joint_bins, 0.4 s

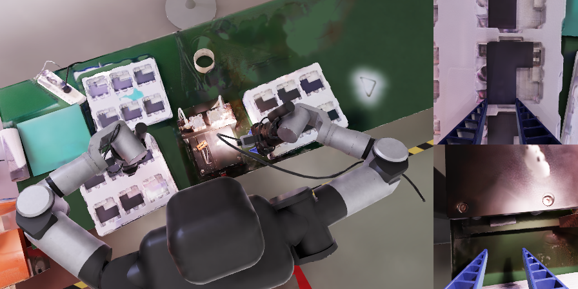R joints -13 -80 32 -121 -87 54 -144, 248 -230 75, 3 48 -88, 100 -7 -1, 45. L joints -78 57 -80 -106 77 92 -78, 333 239 110, -5 37 -93, 99 13 0, 38. Camera 132 -55 1176, 14 -5 -99, -34 -94 0

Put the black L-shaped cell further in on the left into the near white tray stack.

128 128 128 128 128 128 128 111 126 127 122 130 128 123 127 64
